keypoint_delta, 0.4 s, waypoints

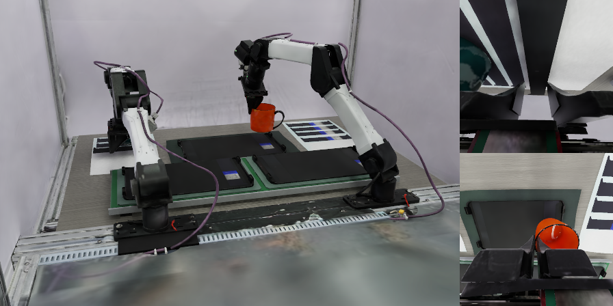R 75 426 1461, -14 85 51, 97 1 24, 5. L -394 527 1364, -2 100 3, 25 3 -97, 49. Camera 565, 0 38 93, 100 0 0

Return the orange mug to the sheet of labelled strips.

R550465523508502500498502498 L533428483508503543486491510
